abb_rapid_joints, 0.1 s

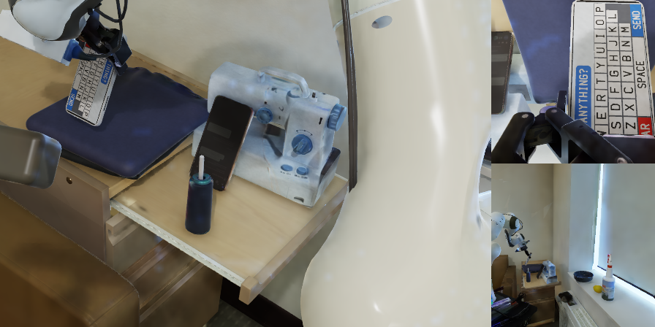R joints 20 42 13 -86 -47 128 97, 688 306 168, 37 -29 -88, 62 78 1, 75. Camera -292 226 735, 77 -15 -62, -10 -99 11
MoveAbsJ [20.4,42.3,13.0,-85.9,-47.3,128.2,96.6], vmax, fine, tool0;
g_MoveTo 75.4;

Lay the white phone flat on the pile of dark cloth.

MoveAbsJ [21.7,45.3,13.2,-80.9,-46.4,125.6,95.9], vmax, fine, tool0;
g_MoveTo 35.1;
